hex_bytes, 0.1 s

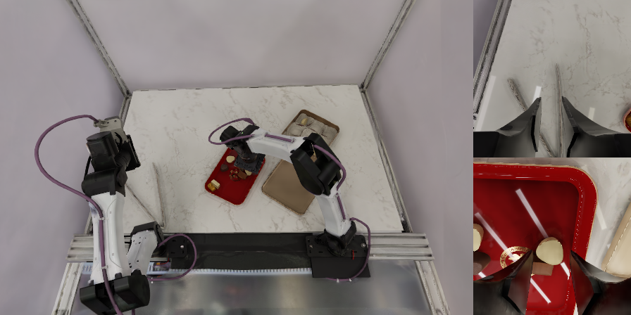R 13 912 479, 15 94 29, 91 -1 -42, 43. L -369 711 428, -20 58 79, 97 0 25, 23. Camera 945, -3 86 50, 100 4 0

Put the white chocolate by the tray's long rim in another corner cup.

800800800800800800806800800800800800800BAE
